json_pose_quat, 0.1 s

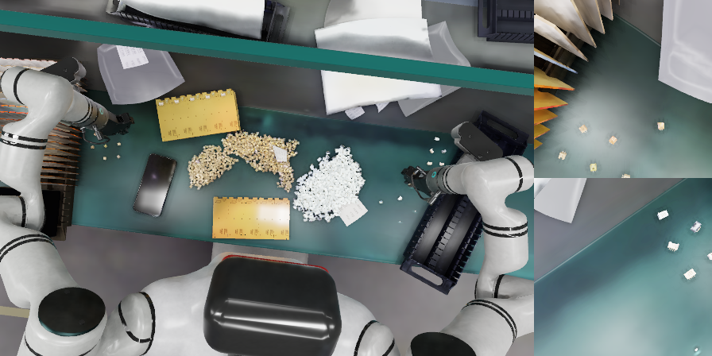R 277 -349 61, 1 0 -100, -55 -84 -1, 8. L 318 387 64, 0 0 -100, 54 -84 0, 4. Camera 200 9 893, 5 0 -100, 12 -99 0
{"right": {"position": [0.277, -0.349, 0.061], "rotation": [0.003, -0.959, 0.285, -0.005], "gripper": 0.008}, "left": {"position": [0.318, 0.387, 0.064], "rotation": [0.000, -0.959, -0.284, 0.001], "gripper": 0.004}}

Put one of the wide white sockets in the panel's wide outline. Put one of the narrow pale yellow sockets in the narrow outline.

{"right": {"position": [0.259, -0.319, 0.068], "rotation": [0.003, -0.978, 0.207, -0.004], "gripper": 0.000}, "left": {"position": [0.315, 0.372, 0.080], "rotation": [0.001, -0.977, -0.212, 0.001], "gripper": 0.000}}
